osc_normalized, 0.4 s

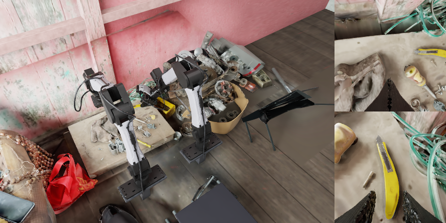R 416 -73 29, 35 60 -72, 86 -52 -1, 36. L 435 120 119, 27 -25 -93, -20 -96 20, 0. Camera -499 377 1064, 56 -38 -74, -56 -83 0

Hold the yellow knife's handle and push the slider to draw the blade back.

[-0.012, 0.002, -0.094, 0.006, 0.020, 0.000, 0.21, 0.020, -0.173, -0.070, 0.003, 0.014, -0.022, 1.00]
